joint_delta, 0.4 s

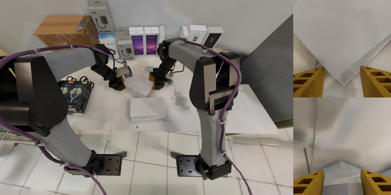R joints 17 139 116 -74 -28 90, 400 -24 37, -23 43 -87, -95 -30 11, 45. L joints -2 118 86 -52 25 68, 402 150 47, 8 -43 -90, -95 -31 6, 44. Camera 84 3 525, 43 2 -90, 1 -100 -2

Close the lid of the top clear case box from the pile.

R528504531511464482499 L496438470523539473500
